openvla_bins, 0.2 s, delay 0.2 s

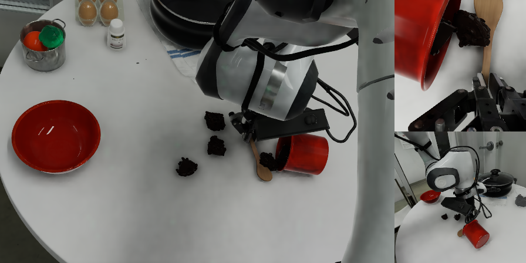R 111 9 1052, -14 56 82, -96 13 -25, 9. Camera 862, 15 -56 -81

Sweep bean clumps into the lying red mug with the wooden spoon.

134 125 131 125 140 145 0
